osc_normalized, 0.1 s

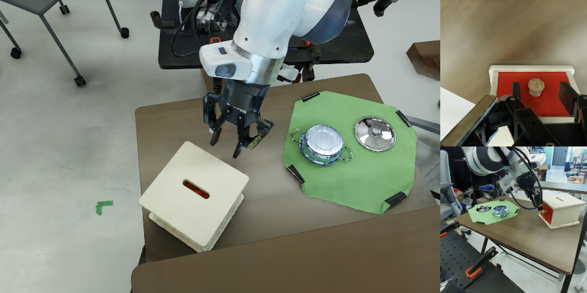R 638 -99 94, 35 -23 -91, 54 84 -1, 50. Camera 924 -115 642, -46 1 -89, 0 100 1

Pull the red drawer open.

[0.012, -0.006, -0.023, 0.000, 0.000, 0.000, -0.13]
